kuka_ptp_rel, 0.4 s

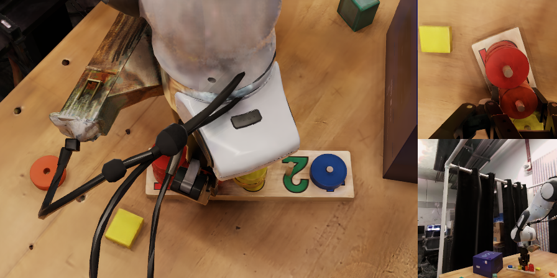R joints 2 25 -12 -114 6 139 -32, 606 -100 25, 1 0 -100, -31 95 -1, 36. Camera 768 -289 581, -30 34 -89, 75 67 0

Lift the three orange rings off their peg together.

PTP_REL {A1 0.16, A2 -2.18, A3 -0.21, A4 0.00, A5 -0.81, A6 -2.23, A7 0.23}
GRIP(0.0)
